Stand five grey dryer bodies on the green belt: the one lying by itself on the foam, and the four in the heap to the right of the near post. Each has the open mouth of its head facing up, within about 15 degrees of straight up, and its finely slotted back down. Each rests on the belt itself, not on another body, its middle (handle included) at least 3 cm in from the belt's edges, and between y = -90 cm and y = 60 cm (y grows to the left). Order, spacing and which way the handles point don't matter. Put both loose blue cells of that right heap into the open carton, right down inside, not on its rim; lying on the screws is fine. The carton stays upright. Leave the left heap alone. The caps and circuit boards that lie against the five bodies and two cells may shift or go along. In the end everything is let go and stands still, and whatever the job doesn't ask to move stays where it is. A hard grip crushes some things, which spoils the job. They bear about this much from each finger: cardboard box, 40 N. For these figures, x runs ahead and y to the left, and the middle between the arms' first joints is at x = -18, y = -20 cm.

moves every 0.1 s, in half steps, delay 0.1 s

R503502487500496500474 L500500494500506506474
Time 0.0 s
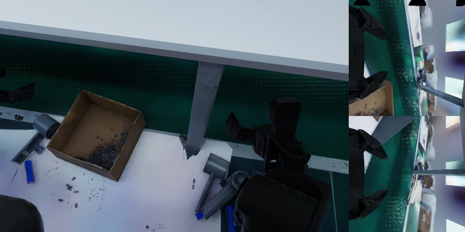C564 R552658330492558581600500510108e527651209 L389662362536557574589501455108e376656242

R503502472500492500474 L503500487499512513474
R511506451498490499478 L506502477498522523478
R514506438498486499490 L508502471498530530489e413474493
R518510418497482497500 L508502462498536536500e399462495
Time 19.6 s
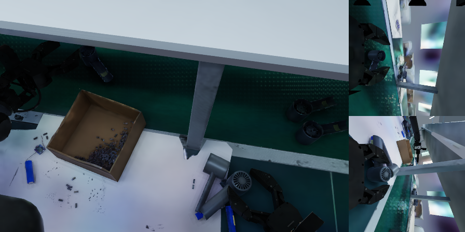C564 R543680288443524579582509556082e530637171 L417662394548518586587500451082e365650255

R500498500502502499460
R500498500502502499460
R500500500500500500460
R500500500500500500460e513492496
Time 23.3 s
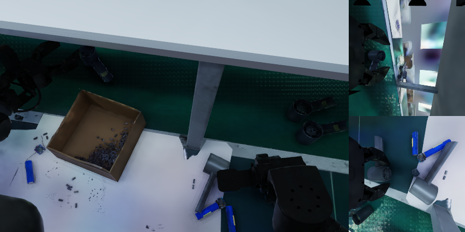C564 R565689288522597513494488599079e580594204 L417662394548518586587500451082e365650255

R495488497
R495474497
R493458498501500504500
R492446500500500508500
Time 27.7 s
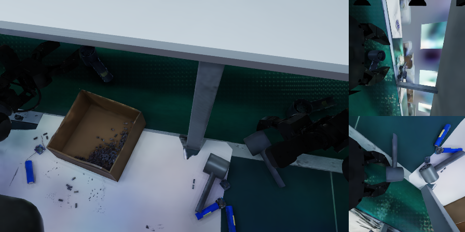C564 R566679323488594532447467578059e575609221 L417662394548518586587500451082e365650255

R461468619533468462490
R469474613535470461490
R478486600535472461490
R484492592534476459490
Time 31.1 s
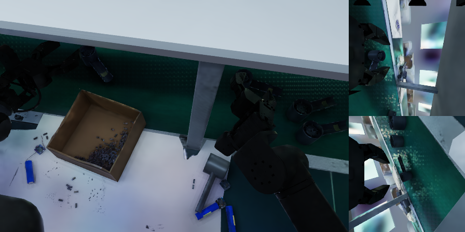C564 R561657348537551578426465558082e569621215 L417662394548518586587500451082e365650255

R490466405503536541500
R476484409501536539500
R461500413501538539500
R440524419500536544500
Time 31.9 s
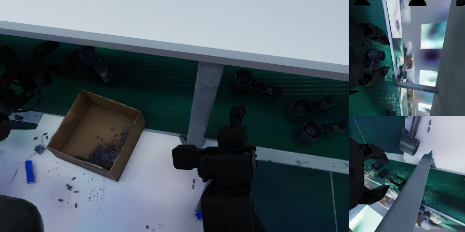C564 R543663313538574555497441581082e549639200 L417662394548518586587500451082e365650255

R407558428494534545500
R418550436495530541500
R429544445497526534500
R449534458497520526500e422516468
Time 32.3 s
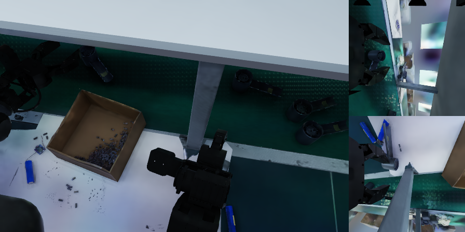C564 R527673301527585546531447579082e531648195 L417662394548518586587500451082e365650255

R460526468497514519500e441510475
R482512482499508511500
R492504494
hold
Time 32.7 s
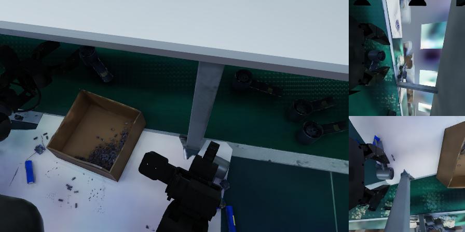C564 R522676297522588543540452578082e522649191 L417662394548518586587500451082e365650255

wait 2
R505508505
R508518508502502499500
R516534512
R516546514
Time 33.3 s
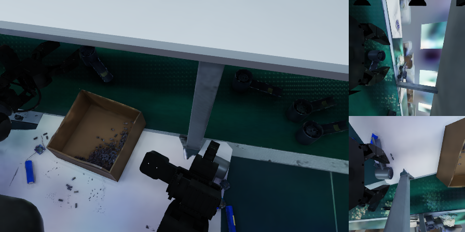C564 R523680299521587544541451577082e523649191 L417662394548518586587500451082e365650255

R518544514
R516538512e522498511
R511524509e522498512
R506516507
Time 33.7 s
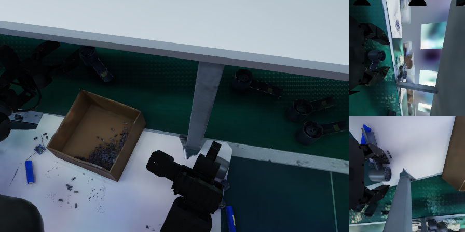C564 R525687301522587544541451577082e524649192 L417662394548518586587500451082e365650255

R503508503
R502502501
hold
hold
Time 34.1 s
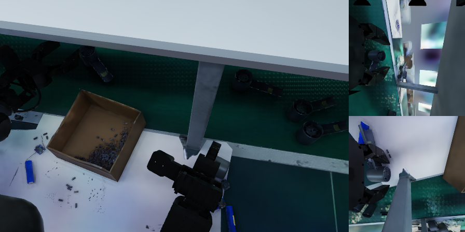C564 R525688302522587544541451577082e525649192 L417662394548518586587500451082e365650255

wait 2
R502502499500502500460
R502500499500502500460
R498500501501500502460
R498500501501500502460
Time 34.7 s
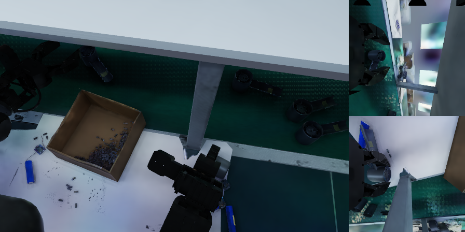C564 R526688301522587544541451577060e526649192 L417662394548518586587500451082e365650255

R500490500502500501460
R502480501502500501460e516496504
R510468507512502505490e523490493
R513462515521502509490
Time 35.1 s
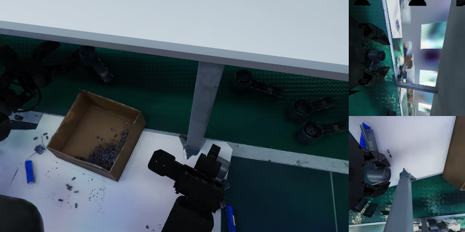C564 R526685302520586547543449575060e527648190 L417662394548518586587500451082e365650255

R520462513529504513490
R525464514533506516490
R530470512536506517490
R533476514538506518490
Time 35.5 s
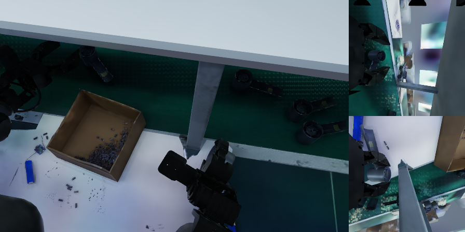C564 R528678307512574566552438559060e529643181 L417662394548518586587500451082e365650255

R539476512538508518490
R539476512541508520490
R546480516541510522490
R553486518542512524490
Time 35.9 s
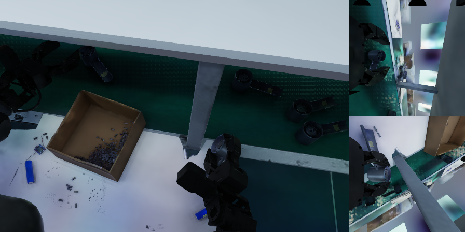C564 R534672312504551586564432537060e527637170 L417662394548518586587500451082e365650255

R562490528539516528490e502500501
R568496535534516534490e517512524
R579498551527518536490
R590500560524520541490
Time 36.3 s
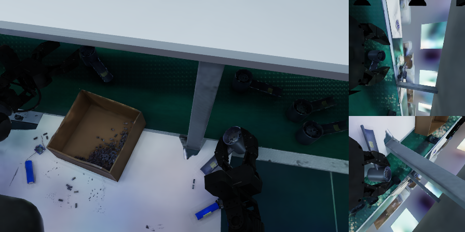C564 R546671319505529596583445513060e526639173 L417662394548518586587500451082e365650255

R594498569523522545490
R601502569522524548490e519536582
R594502569521522546490e525528582
R587508565518518543490
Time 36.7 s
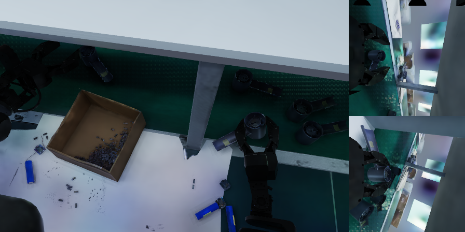C564 R565672332512517598597477492060e526647188 L417662394548518586587500451082e365650255

R570516555514516535490
R558518544512514528490
R537520527509508518490e516504541
R523522514505506509490e523498523
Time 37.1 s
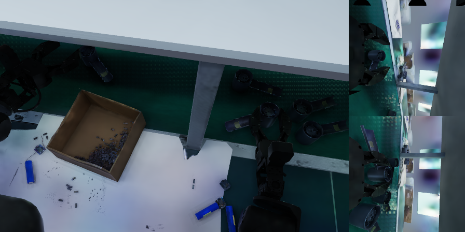C564 R576677341518511598598499482060e527650200 L417662394548518586587500451082e365650255

R508522506
R501512504
hold
Re510496499
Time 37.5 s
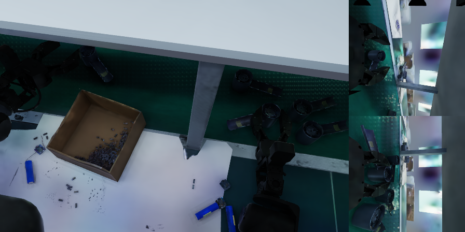C564 R577680342519512597598500481060e530650203 L417662394548518586587500451082e365650255

Re510496499
hold
hold
hold
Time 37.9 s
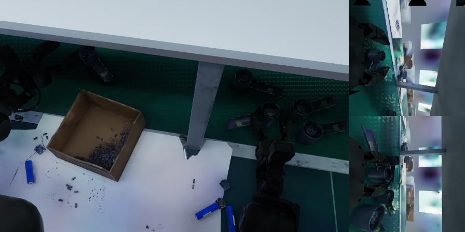C564 R577680342518512598598500481060e530650203 L417662394548518586587500451082e365650255

hold
R502500499500500500523
R502500499500500500523
R500500500500500500520
R500502500500500500509
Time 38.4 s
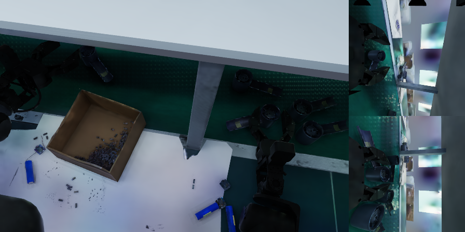C564 R577680342519512598598500481080e531649202 L417662394548518586587500451082e365650255

R498488494e517492487
R497472490e522488475
R489462474496496499500
R486460456494496500500
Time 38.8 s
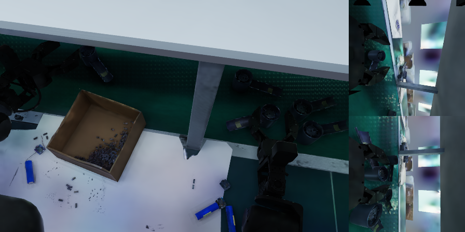C564 R576675340518513598598500482082e534647196 L417662394548518586587500451082e365650255

R483466426485494498500
R475480403479492500500
R466496381472488497500
R463514367466486497500
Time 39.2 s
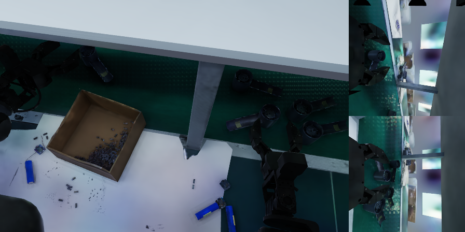C564 R571671322513526596599498487082e536637178 L417662394548518586587500451082e365650255

R459520362464486498500e494416390
R455520363464486498500e483414401
R448520367463486500500
R441520371458484499500
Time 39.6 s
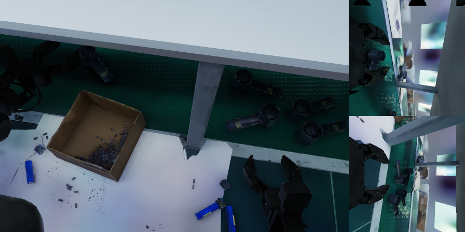C564 R561675295503550587600496499082e536620159 L417662394548518586587500451082e365650255

R432516376456484500500
R425514380454484500500e491412455
R426512394458484499500e495428468
R434508406463486500500
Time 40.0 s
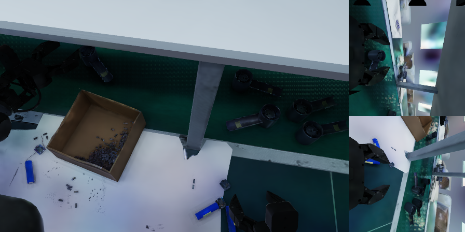C564 R547679271494575566599498511082e536603149 L417662394548518586587500451082e365650255

R451506429473490499500
R468502453481492497500
R485502475489496499500
R495496495
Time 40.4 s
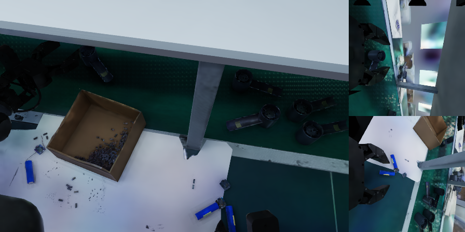C564 R539681260491584554599500517082e536596147 L417662394548518586587500451082e365650255

hold
hold
hold
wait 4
R501514504500500500463
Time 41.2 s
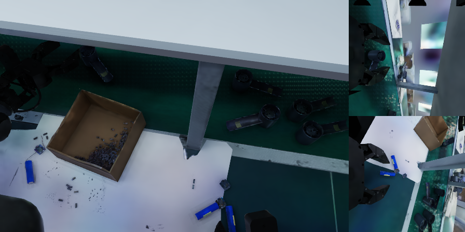C564 R539680260491584554599500517082e537596147 L417662394548518586587500451082e365650255

R500530508500500500463
R497544511500500500470
R495550512500500500488
R494540510
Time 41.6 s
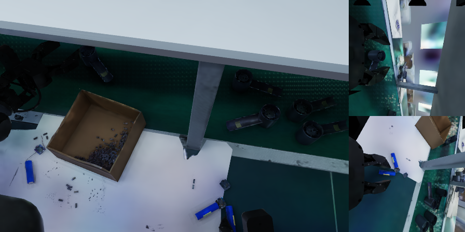C564 R539688262492584554599499517045e539599149 L417662394548518586587500451082e365650255

R496526507
R497512505
R499506502
hold
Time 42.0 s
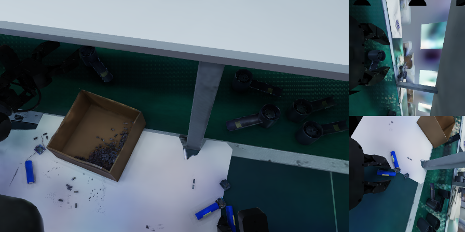C564 R539691262491584554599499517045e540601150 L417662394548518586587500451082e365650255

hold
hold
R500502500500500500460
R500500500500500500460
R500500500498500501466
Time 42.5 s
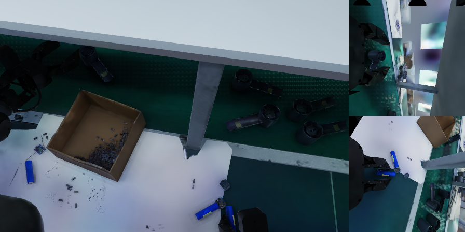C564 R539691263491584554599499517018e540602150 L417662394548518586587500451082e365650255

R500500500498500501482
R498488501501500502482
R494478502501500502482
R479462512502498506490
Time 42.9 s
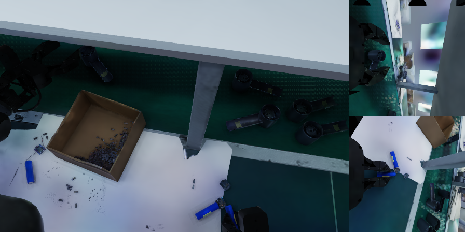C564 R538689263490584553599501517018e541602151 L417662394548518586587500451082e365650255

R463452525503494510490
R440446544504490515490e529532529
R421444558503488520490e538552547
R407444570506484521490
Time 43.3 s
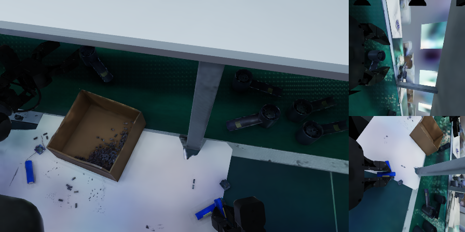C564 R525680269477582552597513522018e544608156 L417662394548518586587500451082e365650255

R399444578509484524490
R393448578508482527490
R395450577508482527490
R395452577507482525490
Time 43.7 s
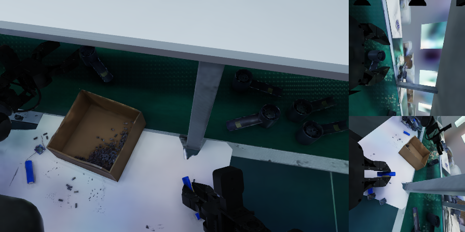C564 R504670283456574552590530533018e552623174 L417662394548518586587500451082e365650255

R390454575507482525490
R387462571509478516490
R384466568511476509490
R378476561515472500490
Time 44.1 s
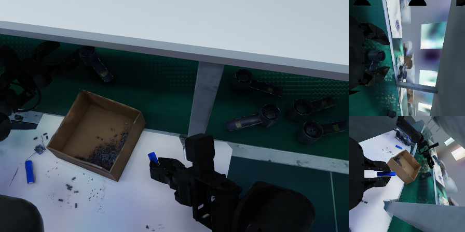C564 R482664297441565548580538546018e554634199 L417662394548518586587500451082e365650255

R374482561519468493490
R369486558521464486490
R369490558522464481490
R368490556524464481490e451496649
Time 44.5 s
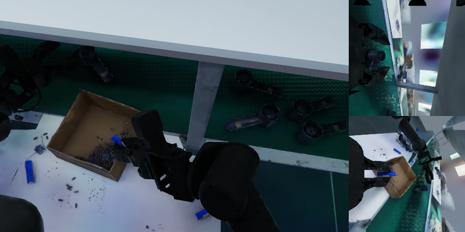C564 R458663310438565543570523567018e547640226 L417662394548518586587500451082e365650255

R369490551522464481490e452478640
R390504544518470482490
R404514535517474485490
R434536523512482490490
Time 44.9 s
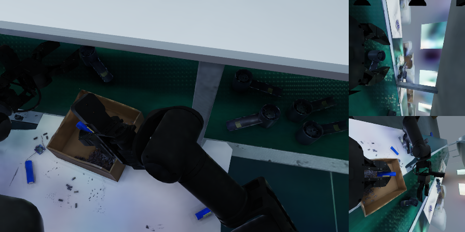C564 R435664320437567539557504582018e539638248 L417662394548518586587500451082e365650255

R456550512507488494490
R482564501501494496490
R493566498
R501558496
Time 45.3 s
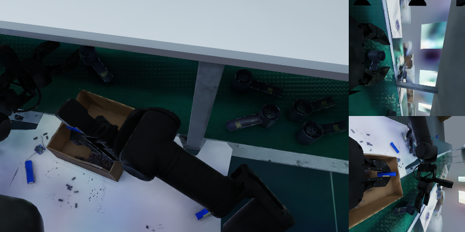C564 R429675322437567539552500585018e537637252 L417662394548518586587500451082e365650255

R502550493
R501532496
R501522496
R499508496
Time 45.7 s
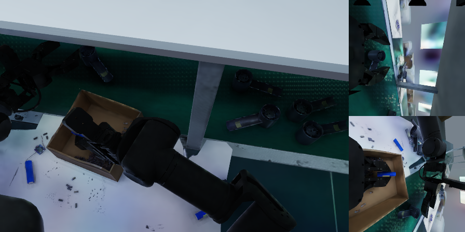C564 R429682322437568538552500585018e537637250 L417662394548518586587500451082e365650255

R499502498
R499500498
hold
R499500498500498500526
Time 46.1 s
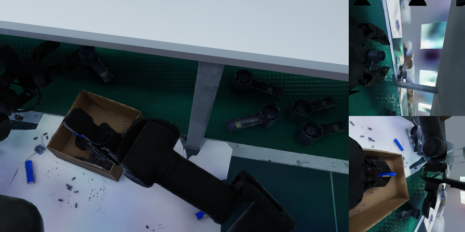C564 R429682322437568538552500585018e537637250 L417662394548518586587500451082e365650255

R499500498500498500526
R502500499500500500522
R502500499500500500509
R504486499
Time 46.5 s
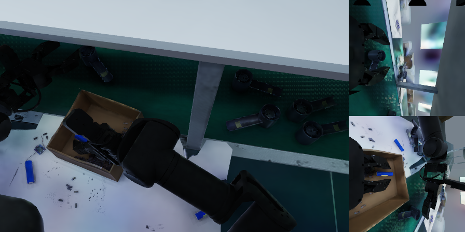C564 R429683321437568538552500586042e538637250 L417662394548518586587500451082e365650255

R503470497
R510444497
R513430496
R530426487503494497500
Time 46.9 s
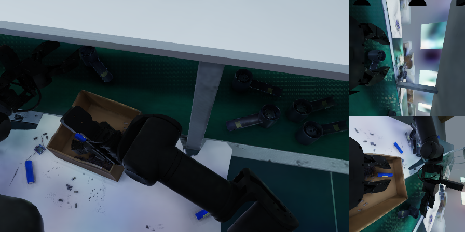C564 R431674319437569537552501586043e540635251 L417662394548518586587500451082e365650255

R545430477503486495500
R571450463504478491500
R591470454504472486500
R610492440503464482500
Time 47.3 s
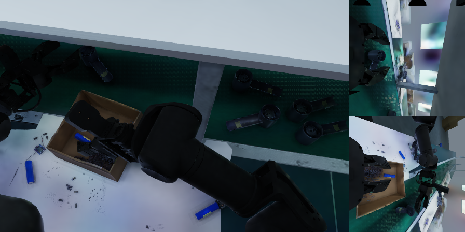C564 R444664311436572527537498593043e552625250 L417662394548518586587500451082e365650255

R618502431505460480500
R624510430504460478500
R623512426502458479500
R623520428502460477500e560424412
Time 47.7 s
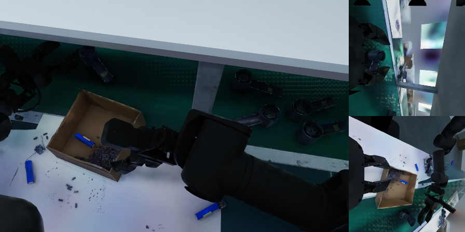C564 R467665296440580509506493600043e571607238 L417662394548518586587500451082e365650255

R623524428501462475500e544434413
R619532427501462473500
R622540430502464470500
R620544431501464468500
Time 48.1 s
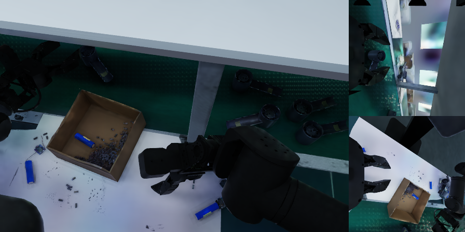C564 R492670282457590497476491597043e579593223 L417662394548518586587500451082e365650255

R622546432501464468500
R607540439501468473500
R598536443499472475500
R573526457499480482500
